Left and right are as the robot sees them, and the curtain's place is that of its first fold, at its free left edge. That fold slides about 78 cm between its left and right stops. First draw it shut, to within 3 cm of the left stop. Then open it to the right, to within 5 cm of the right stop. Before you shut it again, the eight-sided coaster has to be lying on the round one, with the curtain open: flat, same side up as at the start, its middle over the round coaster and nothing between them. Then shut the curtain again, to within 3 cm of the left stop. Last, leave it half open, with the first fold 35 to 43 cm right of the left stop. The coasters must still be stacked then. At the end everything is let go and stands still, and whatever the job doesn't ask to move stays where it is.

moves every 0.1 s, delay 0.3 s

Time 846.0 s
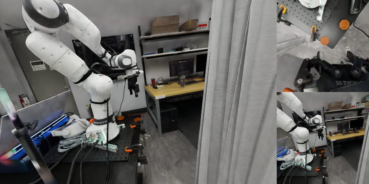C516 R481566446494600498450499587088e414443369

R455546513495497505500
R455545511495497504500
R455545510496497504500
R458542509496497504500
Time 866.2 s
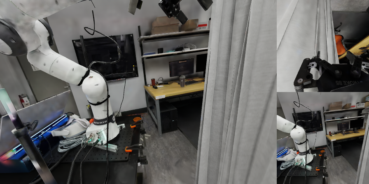C516 R548473338569571514481500598087e392456364

R498499500
R497499500
R497500501
R497500501
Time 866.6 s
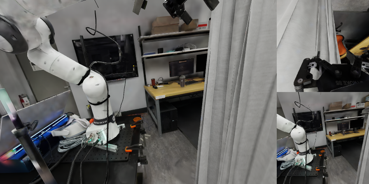C516 R551473337569571513481500598087e394454363

R497500501
R497500501
R497501501
R497501501
R498502501
R498502501
R498503501
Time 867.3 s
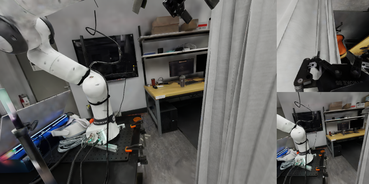C516 R551473337570571513481500598087e394454363

R498503501
R498503501
R499502501
hold
hold
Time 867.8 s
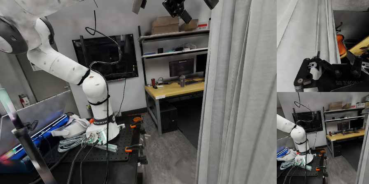C516 R551473337570571513481500598087e394455363

hold
R504500501
R508500502
R519500505
R530499507
R541498508
R548497506
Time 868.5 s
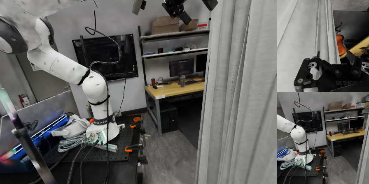C516 R550474337569571514481500598087e394454363

R546496503
R542495501501503500500
R533494503502503500500
R525493505502503499500
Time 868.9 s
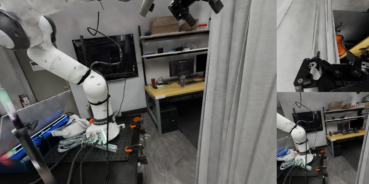C516 R558475341569571514479501598087e399452362

R518492509502503499500
R513492512502503499500
R509492516502503499500
R508493520502503499500
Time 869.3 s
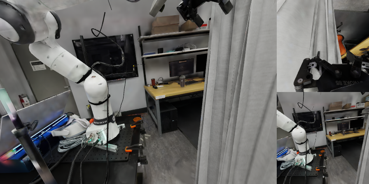C516 R565475343568572513479502598087e405449362

R506495526502503499500
R504497531502503499500
R502498544
R502498555
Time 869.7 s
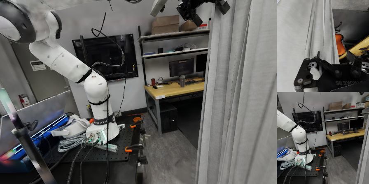C516 R565474347568572514480501598087e405448363

R501498567
R500498574
R499498579
R498498581
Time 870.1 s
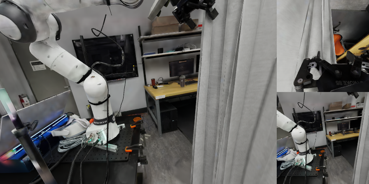C516 R564474357568572514480500598087e403448365

R498499581500502497500
R497499580500502497500
R496499579
R495499578
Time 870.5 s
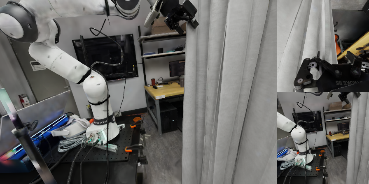C516 R561473383568572514480500598087e400448370

R495499577
R495499576
R496499576
R498500577
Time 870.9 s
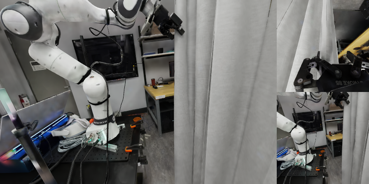C516 R558473404568572514480501598087e399448373

R498499578
R499499579
R500498580
R501497582
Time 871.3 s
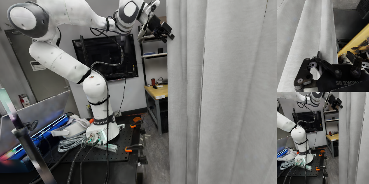C516 R554474429569571513480501598087e399447378

R502496583
R502496584
R502496584
R502495585
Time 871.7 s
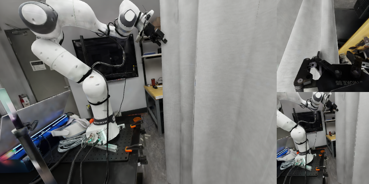C516 R550474448570570513480502598087e402445383

R501495585
R501495586502501502500
R499495587503501502500
R499494588503501502500
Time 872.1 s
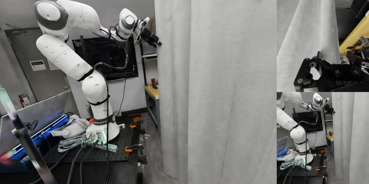C516 R546475473570570512481503598087e408442391

R497494588504501501500
R496494587504500501500
R496494584504500502500
R496494580505500503500
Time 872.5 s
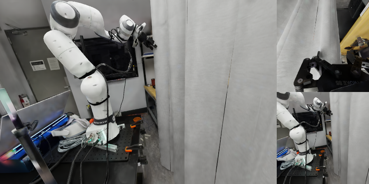C516 R542475493570570511481504598087e415440398

R497493573505500503500
R497493567506500503500
R500493557506500504500
R502493549506500504500
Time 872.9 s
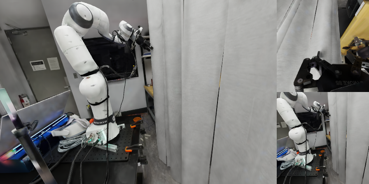C516 R537475513572569510481506598087e428439404

R505493538506500504500
R507494530506500503500
R509494522505499502500
R510494517505499502500
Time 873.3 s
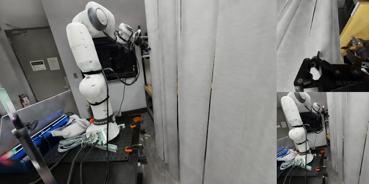C516 R533475527571570509482505598087e441439409

R511494514505499501500
R511494513504499501500
R511495513504499501500
R511495513504499501500
